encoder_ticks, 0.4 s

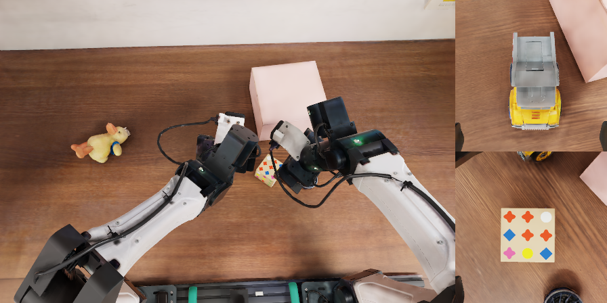R joints 16 84 61 -47 -15 -34, 294 -124 131, 25 33 -91, 79 -61 -1, 88. L joints -42 95 58 -13 -21 -22, 352 13 117, 68 -13 -72, -20 -98 -1, 87. Camera 68 27 788, 37 -1 -93, -4 -100 0
2225,3005,2739,1510,1881,1656,88,1566,3125,2702,1903,1808,1798,87

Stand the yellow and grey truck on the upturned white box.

2258,3014,2713,1522,1920,1693,88,1566,3125,2702,1903,1808,1798,88
